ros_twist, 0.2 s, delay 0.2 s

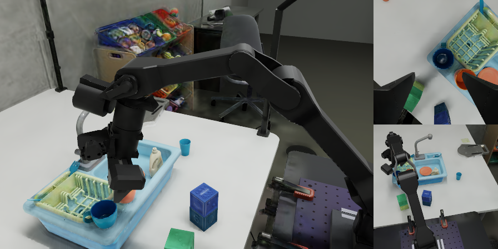R 504 125 216, 21 20 -96, 69 -73 0, 80. Camera 174 500 637, 35 -79 -50, -92 -40 0

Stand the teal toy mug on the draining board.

twist: {linear: {x: 0.000, y: 0.000, z: 0.000}, angular: {x: 0.00, y: 0.00, z: 0.00}}
gripper: {position: 0.079}
